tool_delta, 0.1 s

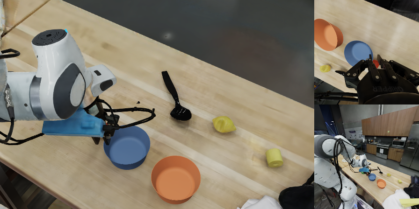R -141 843 545, 20 98 -7, -96 20 19, 27. Camera 897, 0 79 62, 100 0 0

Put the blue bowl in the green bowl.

R497496504502498503499
